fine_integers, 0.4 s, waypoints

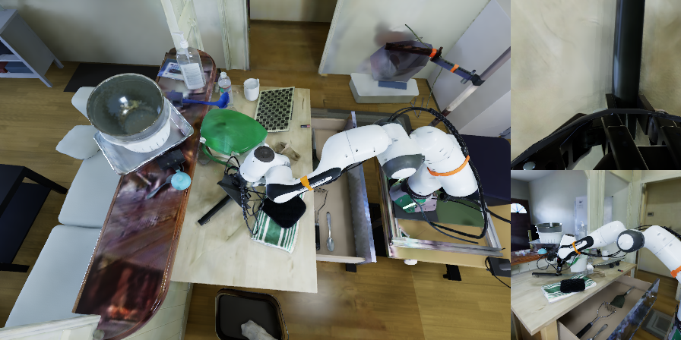R 852 148 21, 38 11 -92, 77 -59 25, 26. Camera 706 513 1014, 5 -45 -89, -99 -11 0
85209,14762,2115,26672,13798,6140,2574

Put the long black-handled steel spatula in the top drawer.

84366,14587,2630,27526,13963,5820,0
